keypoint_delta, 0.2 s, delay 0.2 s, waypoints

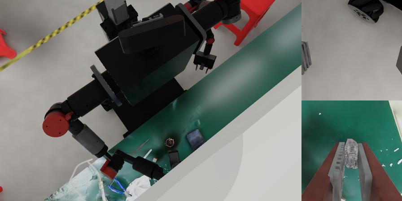R 111 1068 -141, 0 100 0, 15 0 -99, 11. L 383 1425 484, 3 94 -34, -91 17 38, 70. Base. Head -18 52. Camera 1104, 0 98 17, 100 0 0

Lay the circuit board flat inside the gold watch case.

R495501595494500487508500515 L500500500501501500501500500 B500500500 E500498
